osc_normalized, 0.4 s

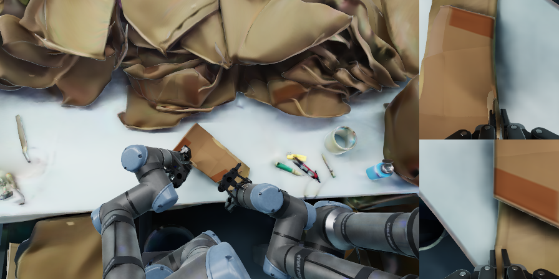R 262 -14 20, 17 20 -97, 76 -65 0, 9. L 379 138 37, 12 -45 -88, -70 60 -40, 9. Camera 140 108 1096, 29 -5 -95, -6 -100 3

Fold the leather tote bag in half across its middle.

[0.000, 0.000, 0.000, 0.000, 0.000, 0.000, 0.43, 0.000, 0.000, 0.000, 0.000, 0.000, 0.000, 0.99]
